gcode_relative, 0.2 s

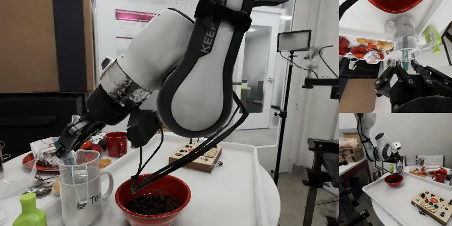R 700 197 157, 67 16 -72, -24 97 -1, 38. Camera 348 474 310, 40 -90 -18, -91 -41 2

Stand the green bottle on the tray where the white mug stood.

G91 G1 X0.0 Y0.0 Z0.0 A0.0 B0.0 C0.0 S38.1
